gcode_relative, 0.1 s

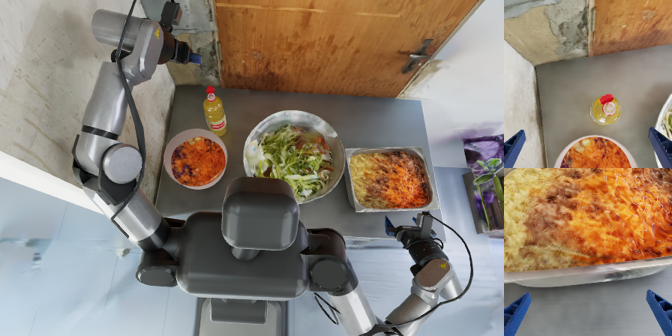R 156 -583 137, 74 0 -67, 0 -100 0, 101. L 538 219 510, 57 -10 -82, -16 -99 1, 101. Camera -41 -11 1164, 34 0 -94, 5 -100 1

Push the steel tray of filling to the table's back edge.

T1 G91 G1 X2.2 Y0.4 Z-5.6
